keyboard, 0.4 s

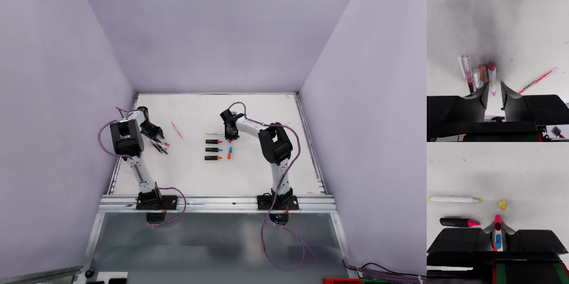R 91 948 539, -1 94 34, 100 1 0, 15. L -335 961 548, 7 99 9, 53 -12 84, 28. Camera 975, -1 88 48, 100 1 0

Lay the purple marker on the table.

R> a4 r7 w4 i1 j1 x15 L> a2 r5 w3 x27
